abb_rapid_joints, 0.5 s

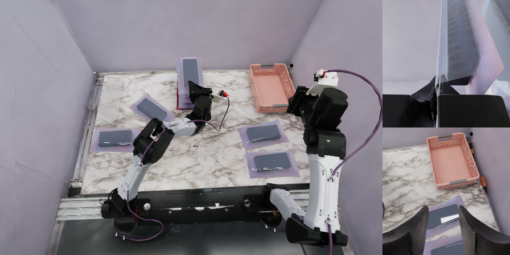R joints -11 54 76 -40 1 0, 282 -357 371, 94 -18 -30, -19 -98 0, 43. L joints -45 132 89 48 -49 93, 512 3 200, 100 6 5, 5 0 -100, 2. Camera -148 45 959, 49 -3 -87, -4 -100 1
T_ROB_R: MoveAbsJ [-10.9,53.6,76.4,-40.0,0.5,-0.2], vmax, fine, tool0;
T_ROB_R: g_MoveTo 42.6;
T_ROB_L: MoveAbsJ [-45.0,132.0,88.9,47.9,-49.0,93.3], vmax, fine, tool0;
T_ROB_L: g_MoveTo 2.4;

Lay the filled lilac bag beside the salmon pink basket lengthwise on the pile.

T_ROB_R: g_MoveTo 42.9;
T_ROB_L: MoveAbsJ [-44.8,133.4,89.2,47.2,-48.9,92.2], vmax, fine, tool0;
T_ROB_L: g_MoveTo 0.0;
